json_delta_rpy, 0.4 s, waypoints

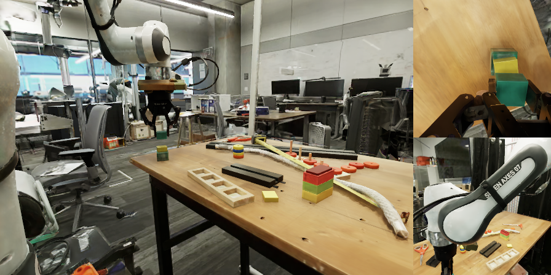R 443 366 90, 0 0 -100, -87 50 0, 34. Camera 64 -313 227, 64 74 -20, 76 -65 -3

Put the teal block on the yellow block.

{"arm": {"position": {"x": -5.1, "y": -2.2, "z": -3.1}, "rotation": {"roll": -0.1, "pitch": -0.1, "yaw": 0.1}, "grip": 0.00}}
